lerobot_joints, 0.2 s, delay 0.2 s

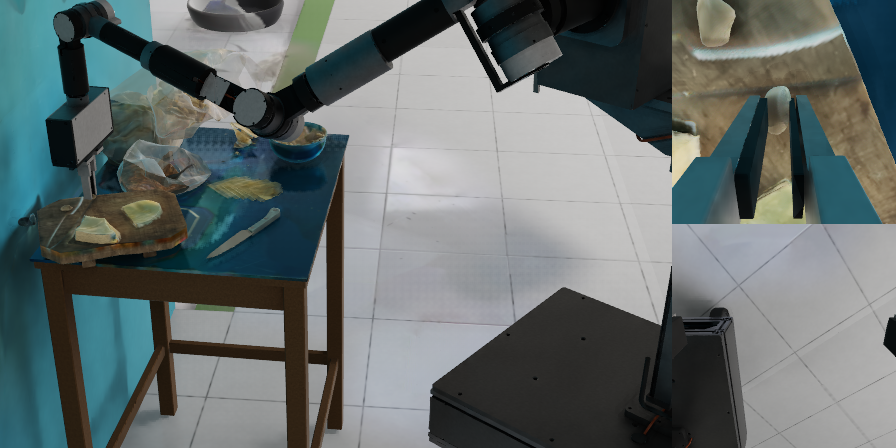R joints 119 -75 -85 -105 15 135 -1, 454 -411 32, -2 0 -100, -1 -100 0, 82. L joints -141 -59 106 -54 -33 102 -22, 686 703 87, 0 -1 -100, 48 -87 1, 8. Torso joints 475. Base. Head 32 43. Camera -724 1647 895, 59 -66 -47, -75 -67 0
{"right_j1.pos": 118.7, "right_j2.pos": -74.7, "right_j3.pos": -84.8, "right_j4.pos": -104.6, "right_j5.pos": 14.8, "right_j6.pos": 135.2, "right_j7.pos": -1.1, "right_grip.pos": 100, "left_j1.pos": -140.8, "left_j2.pos": -59.4, "left_j3.pos": 105.8, "left_j4.pos": -53.7, "left_j5.pos": -32.9, "left_j6.pos": 102.1, "left_j7.pos": -22.5, "left_grip.pos": 10, "t1.pos": 474.8, "forward.pos": 0.0, "left.pos": 0.0, "turn_left.pos": 0.0, "pan.pos": 31.5, "tilt.pos": 43.0}

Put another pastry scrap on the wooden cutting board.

{"right_j1.pos": 118.7, "right_j2.pos": -74.7, "right_j3.pos": -84.8, "right_j4.pos": -104.6, "right_j5.pos": 14.8, "right_j6.pos": 135.2, "right_j7.pos": -1.1, "right_grip.pos": 100, "left_j1.pos": -140.3, "left_j2.pos": -59.3, "left_j3.pos": 105.8, "left_j4.pos": -52.0, "left_j5.pos": -32.8, "left_j6.pos": 100.1, "left_j7.pos": -21.9, "left_grip.pos": 26, "t1.pos": 474.8, "forward.pos": 0.0, "left.pos": 0.0, "turn_left.pos": 0.0, "pan.pos": 31.5, "tilt.pos": 43.0}
